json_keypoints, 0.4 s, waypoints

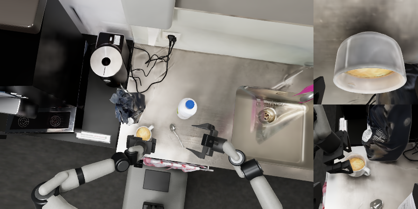R 401 -95 466, 13 89 -43, 99 -13 3, 89. L 373 113 240, 46 1 -89, -1 100 0, 89. Camera 350 40 1465, 16 2 -99, 15 -99 0
{"right": {"points": [384.9, -202.3, 517.2, 346.5, -87.9, 464.0, 454.8, -102.3, 467.2]}, "left": {"points": [318.1, 111.9, 346.8, 372.6, 167.5, 240.4, 373.6, 58.1, 240.0]}}

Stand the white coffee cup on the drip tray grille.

{"right": {"points": [384.8, -202.1, 517.3, 346.3, -87.8, 463.9, 454.7, -102.1, 467.2]}, "left": {"points": [330.0, 111.0, 322.0, 385.5, 166.0, 215.8, 386.6, 56.8, 216.0]}}
